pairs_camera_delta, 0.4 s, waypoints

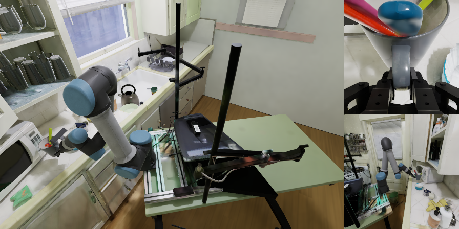R -649 209 1041, -69 38 62, 30 -63 72, 14. Camera 954, 0 -76 -65

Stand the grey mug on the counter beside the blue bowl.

position x=+20 y=+55 z=-3 rotation rx=+0.4 ry=-0.1 rz=+1.4 grip=-14
